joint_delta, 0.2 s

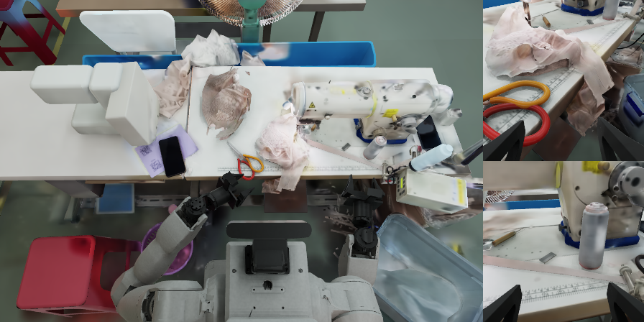R joints 24 -6 -25 156 -22 -49 -6, 380 -350 84, 98 -18 -8, -19 -98 0, 72. L joints -1 38 -12 -148 47 53 7, 385 43 49, 55 -79 -29, -82 -58 3, 62. Camera 24 49 1002, 42 1 -91, 0 -100 -1

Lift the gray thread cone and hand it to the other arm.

R370493567435554464375490 L611515403552595502421494
